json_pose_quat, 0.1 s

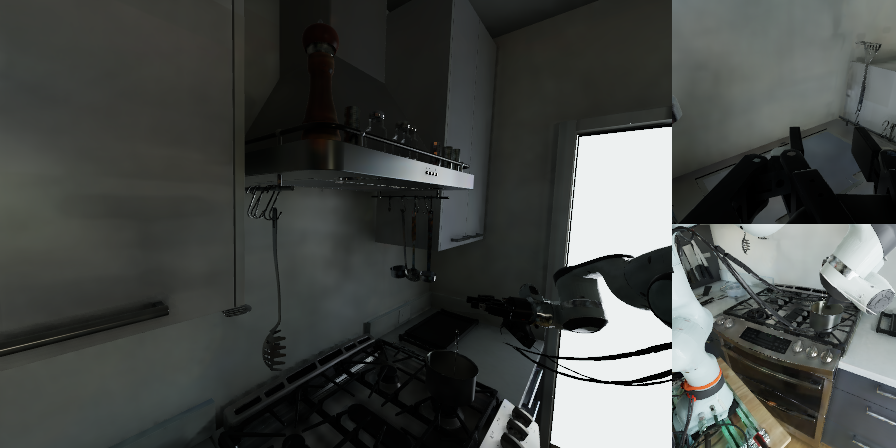R 555 -102 379, 58 81 9, -81 58 0, 42. Camera -6 688 703, 89 -45 -9, -45 -89 2
{"arm": {"position": [0.555, -0.102, 0.379], "rotation": [0.656, -0.308, 0.601, 0.337], "gripper": 0.042}}

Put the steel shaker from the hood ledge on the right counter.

{"arm": {"position": [0.542, -0.080, 0.468], "rotation": [0.668, -0.272, 0.626, 0.295]}}
